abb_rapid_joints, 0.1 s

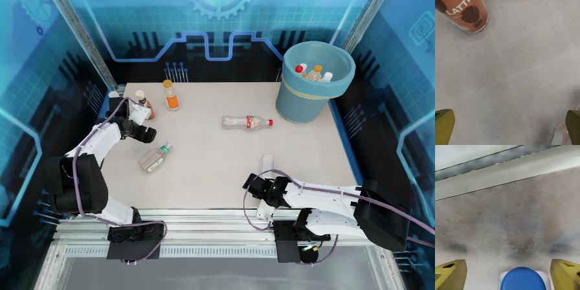R joints 57 71 25 -38 24 -108, 150 -199 20, 40 -14 -91, 27 96 -3, 62. L joints 5 89 59 -29 5 27, 382 324 117, 51 -4 -86, -35 -92 -17, 85. Camera -116 0 852, 50 0 -86, 0 -100 -1
T_ROB_R: MoveAbsJ [57.0,70.8,24.8,-38.0,24.2,-108.2], vmax, fine, tool0;
T_ROB_R: g_MoveTo 61.6;
T_ROB_L: MoveAbsJ [5.3,89.4,59.4,-28.8,5.4,26.8], vmax, fine, tool0;
T_ROB_L: g_MoveTo 84.6;

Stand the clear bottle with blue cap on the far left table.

T_ROB_R: MoveAbsJ [56.4,71.7,26.6,-37.6,24.3,-108.5], vmax, fine, tool0;
T_ROB_R: g_MoveTo 62.1;
T_ROB_L: MoveAbsJ [-3.2,84.2,60.2,-49.4,-0.6,33.2], vmax, fine, tool0;
T_ROB_L: g_MoveTo 84.9;
